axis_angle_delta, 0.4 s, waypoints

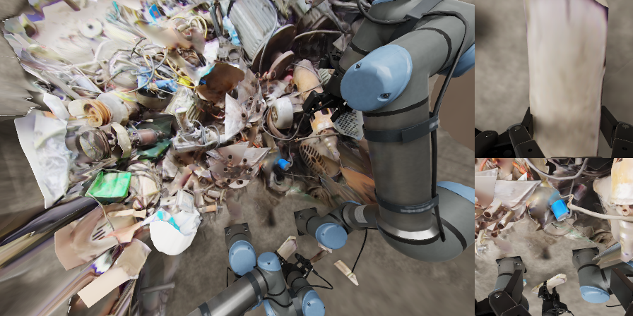R 490 -115 437, -45 6 -89, -14 -99 0, 88. L -120 11 77, 0 0 -100, -81 -59 0, 66. Camera 385 222 913, 7 -10 -99, -18 -98 9

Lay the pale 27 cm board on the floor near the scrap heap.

right position: 0.0 0.0 0.0; rotation: -0.47 0.63 -0.62 0.1
left position: 8.0 -3.3 -0.9; rotation: -0.01 0.00 1.00 24.9; gripper: 2.5
